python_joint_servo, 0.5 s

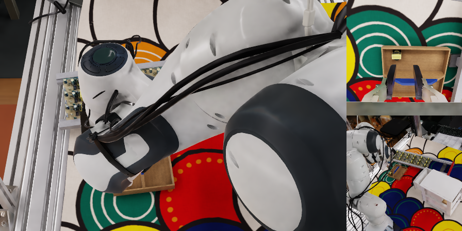R joints 9 17 24 -138 -16 153 -7, 409 286 78, 1 0 -100, 99 14 1, 27. Camera -7 207 892, 54 -3 -84, -2 -100 2
arm.servo_j([0.164, 0.297, 0.414, -2.403, -0.286, 2.672, -0.117])
arm.gripper.move(0.027)

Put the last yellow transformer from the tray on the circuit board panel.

arm.servo_j([0.166, 0.276, 0.432, -2.441, -0.261, 2.690, -0.116])
